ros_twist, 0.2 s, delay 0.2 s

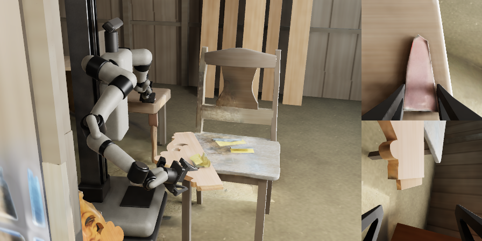R 377 -420 79, 69 60 -40, 42 11 90, 86. L 12 829 -7, 11 81 -57, 99 -14 0, 36. Camera 479 -1818 827, -9 93 -34, 100 10 0

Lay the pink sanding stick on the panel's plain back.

right_twist: {linear: {x: 0.000, y: 0.000, z: 0.000}, angular: {x: 0.00, y: 0.00, z: 0.00}}
right_gripper: {position: 0.086}
left_twist: {linear: {x: 0.006, y: -0.003, z: -0.005}, angular: {x: -0.01, y: -0.01, z: 0.00}}
left_gripper: {position: 0.030}
